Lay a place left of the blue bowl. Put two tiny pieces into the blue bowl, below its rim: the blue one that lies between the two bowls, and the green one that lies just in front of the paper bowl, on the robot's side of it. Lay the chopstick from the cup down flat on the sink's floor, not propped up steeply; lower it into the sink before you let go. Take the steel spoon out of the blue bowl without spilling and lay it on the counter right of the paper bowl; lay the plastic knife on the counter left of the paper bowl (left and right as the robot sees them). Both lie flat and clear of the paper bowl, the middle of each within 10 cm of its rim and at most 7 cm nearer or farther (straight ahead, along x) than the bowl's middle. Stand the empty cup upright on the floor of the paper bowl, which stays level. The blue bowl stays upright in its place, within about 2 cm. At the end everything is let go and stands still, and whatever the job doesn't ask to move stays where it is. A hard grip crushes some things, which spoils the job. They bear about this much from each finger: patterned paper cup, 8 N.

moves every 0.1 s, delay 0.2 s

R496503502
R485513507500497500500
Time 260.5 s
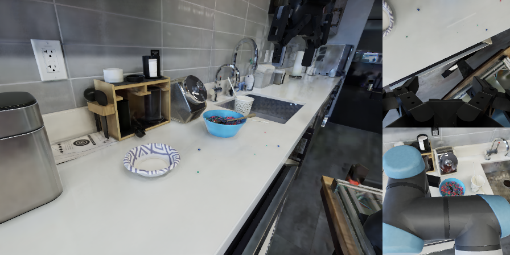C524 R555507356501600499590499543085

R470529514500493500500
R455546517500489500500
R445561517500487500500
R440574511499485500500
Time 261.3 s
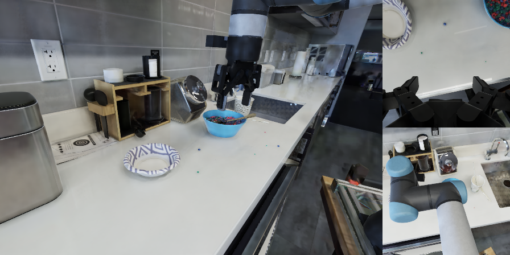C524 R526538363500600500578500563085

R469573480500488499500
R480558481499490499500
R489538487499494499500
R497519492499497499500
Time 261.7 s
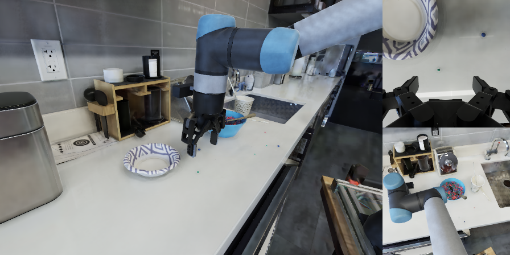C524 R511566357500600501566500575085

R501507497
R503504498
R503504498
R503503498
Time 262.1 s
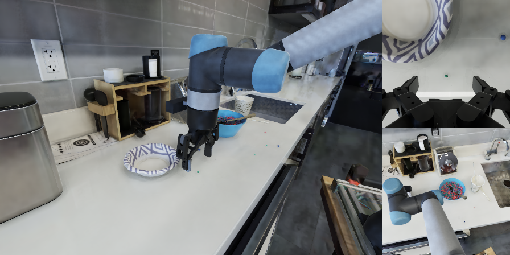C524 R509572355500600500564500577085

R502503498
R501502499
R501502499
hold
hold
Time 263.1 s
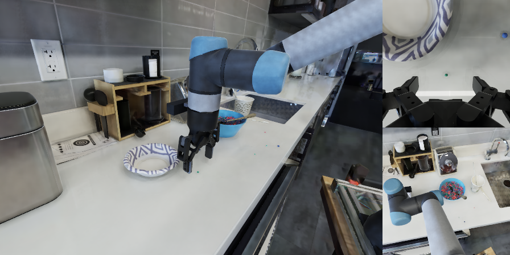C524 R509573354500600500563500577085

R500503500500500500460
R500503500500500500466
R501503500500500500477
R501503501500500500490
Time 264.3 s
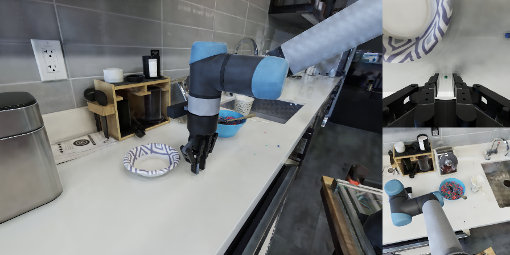C524 R509575355500600500563500577022

R500502500
R500502500
hold
R500502500
R500502500
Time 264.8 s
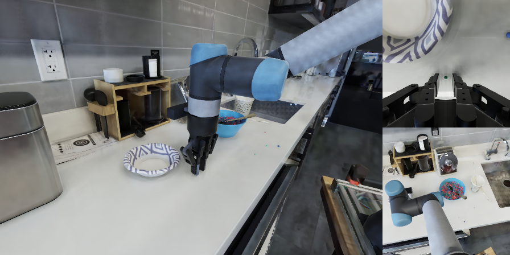C524 R509576355500600500563500577022

R500502500
R500502500
R500502500
hold
R500501500
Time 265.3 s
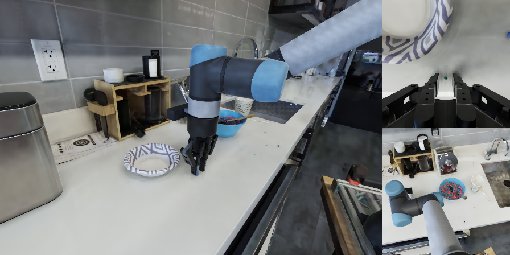C524 R509577355500600500563500577022

R500502500
R500502500
R500500500
R500500500
R501498500
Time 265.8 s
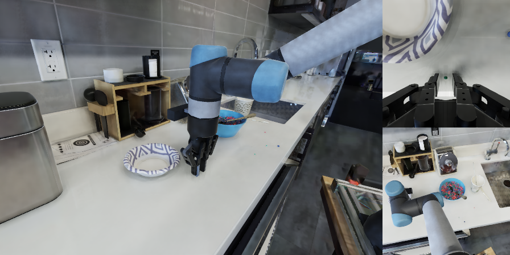C524 R509577354500600500563500577022

hold
R500499500500500500492
R500498500500500500492
R500498500500500500478
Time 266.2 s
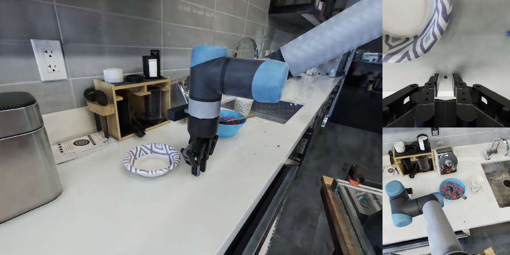C524 R510577354500600500563500577022

R500498500500500500486
R499498501500500501487
R499498501
hold
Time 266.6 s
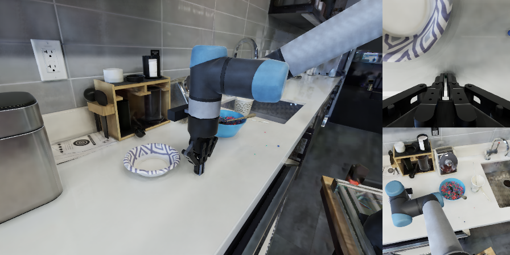C524 R510577354501600500563500577004

hold
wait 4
R503486506
R506471512
R514462528
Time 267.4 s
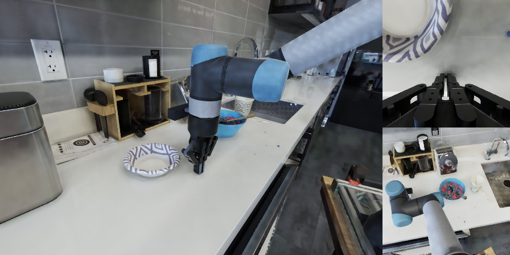C524 R510576355500600500563500577005

R519464538
R523466546
R522465546
R523465546
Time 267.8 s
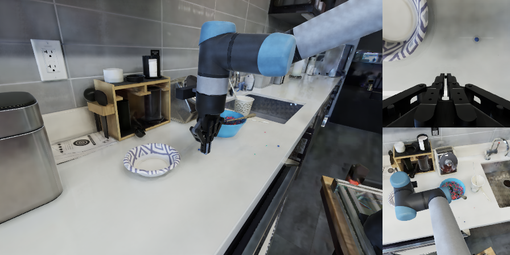C524 R515564365500600500563500577005

R523465546
R523466545
R523466546
R522468544
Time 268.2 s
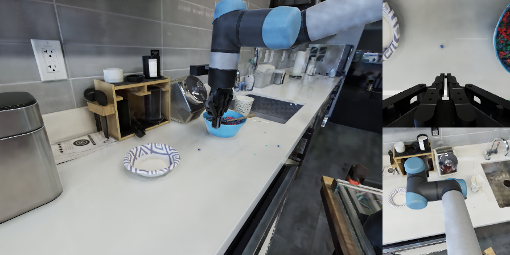C524 R522553379500600500563500577005

R521469542
R512481525
R505491511
hold
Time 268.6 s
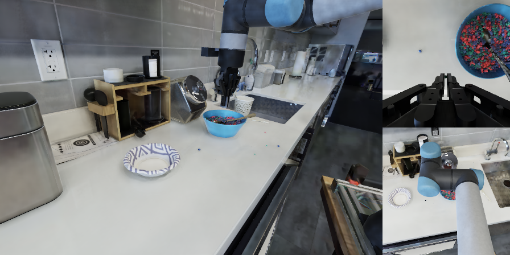C524 R530540397500600500564500577005

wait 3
R503515510
R514548532
R526577549
R528573543
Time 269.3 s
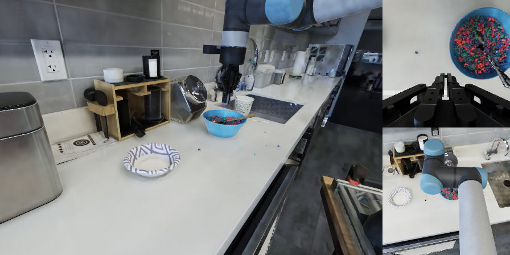C524 R531542401500600500563500577005

R516541521
R505514505
R501504499
R501504499
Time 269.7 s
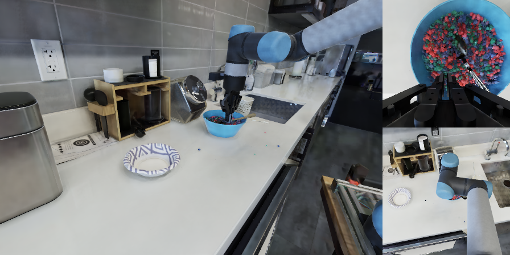C524 R538562414499600500563500577005

R501503499
R501503499
R500502499
R500502500
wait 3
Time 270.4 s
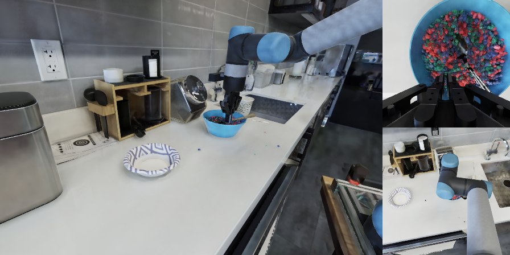C524 R538562414500600500563500577005

hold
R500500500500500500518
R500500500500500500518
R500500500500500500518
R500500500500500500508
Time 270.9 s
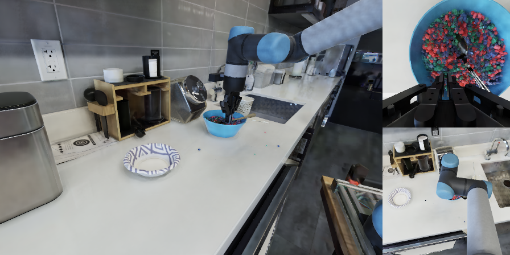C524 R538562414500600500563500577010

hold
hold
hold
hold
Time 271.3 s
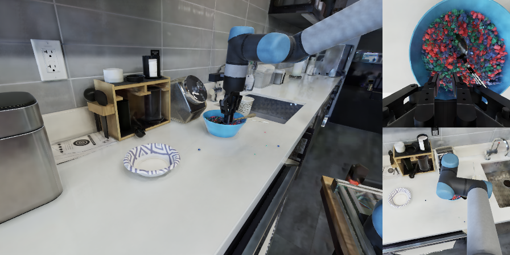C524 R538562414500600500563500577022

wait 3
R499488498
R497476497
R490461490
R483454484
R482458482
R485467486
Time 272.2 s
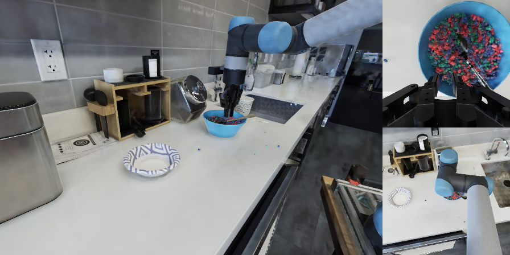C524 R537554411500600499564501577022

R492482493
R496489497
R499495499
R499495500
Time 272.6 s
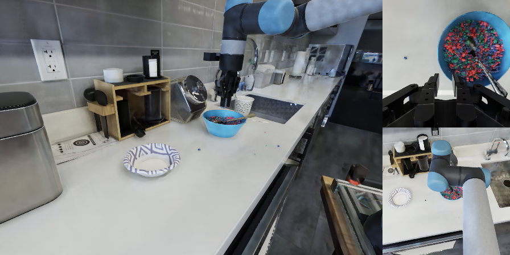C524 R532545407500600499564501577022

R499497500
hold
hold
hold
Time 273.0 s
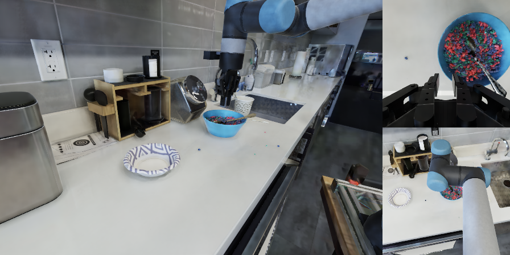C524 R532544407500600500563500577022

hold
R485517490
R453556463
R430591432
R450569446
R471548458
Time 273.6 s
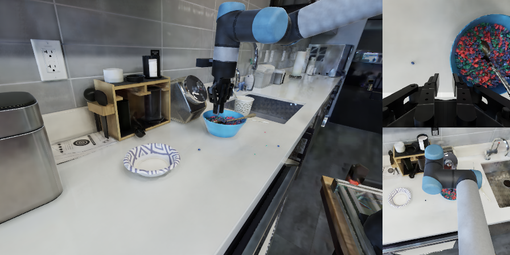C524 R522555399499600500564500577022

R491520483
R493517486
R501504500
R501504500
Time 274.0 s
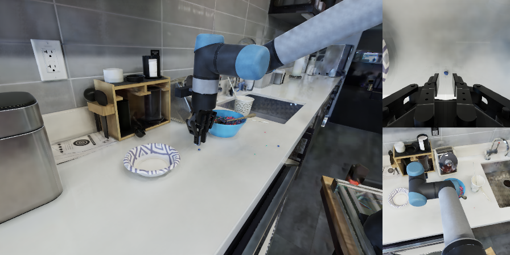C524 R511570385499600500563500577022

R501504500
R501504500
R501503500
R501502500
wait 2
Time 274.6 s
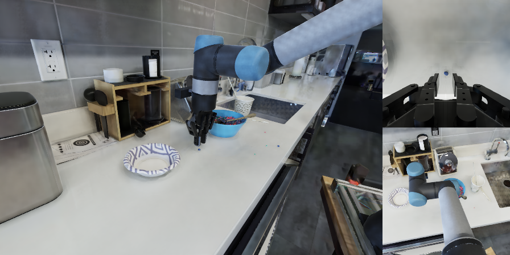C524 R511571385500600500563500577022

R501502500
R500503500
R500503500
R500503500
R500503500
R500503500
R500502501
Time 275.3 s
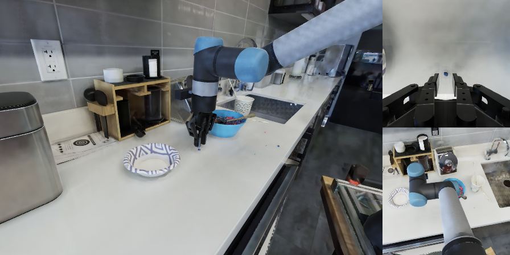C524 R511572385500600500563500577022

R500502500
R500503500
R500503500
R499503500
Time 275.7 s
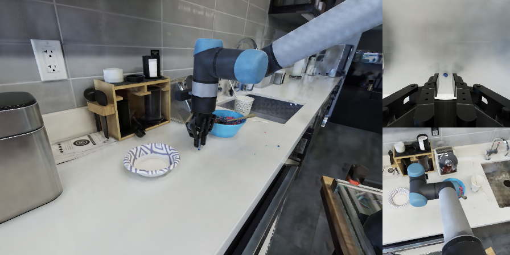C524 R511573385500600500563500577022

R499503500
R500503500
R500502500
R500502500
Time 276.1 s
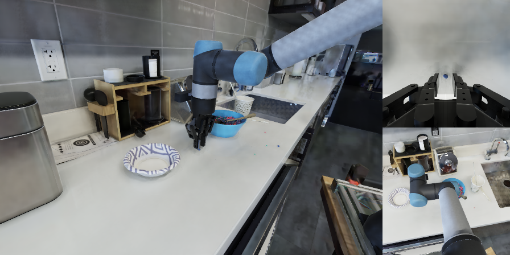C524 R511574385500600500564500577022

R500503500
R500503500
R500503500
hold
